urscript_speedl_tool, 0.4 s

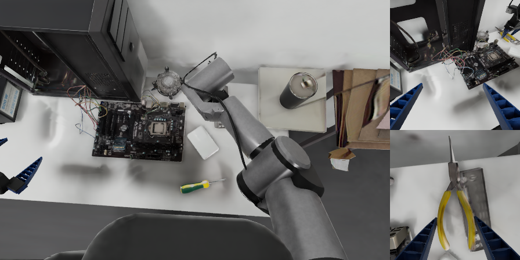R 54 856 312, 9 98 18, 99 -6 -16, 62. L -434 642 109, 36 58 73, 89 2 -45, 101. Camera 886, 0 97 25, 100 0 0

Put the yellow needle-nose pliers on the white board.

speedl(in_tool([-0.057, 0.113, -0.046, 0.02, 0.01, 0.00]), a=5) # right
rq_move(203) # right
speedl(in_tool([0.000, 0.000, 0.000, 0.00, 0.00, 0.00]), a=5) # left
rq_move(0) # left
